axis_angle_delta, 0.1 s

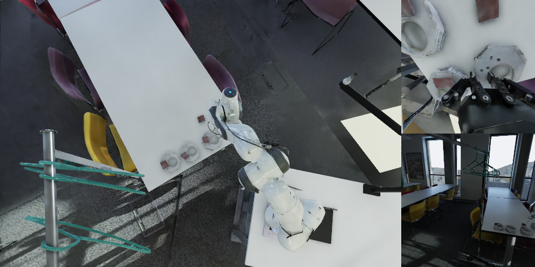R 430 -557 29, 0 3 -100, 37 -93 -3, 36. Camera 469 -36 1442, 6 -25 -97, -98 -22 0

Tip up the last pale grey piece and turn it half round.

position: -0.5 -0.3 0.3; rotation: -0.62 0.08 -0.78 2.5; gripper: 5.6
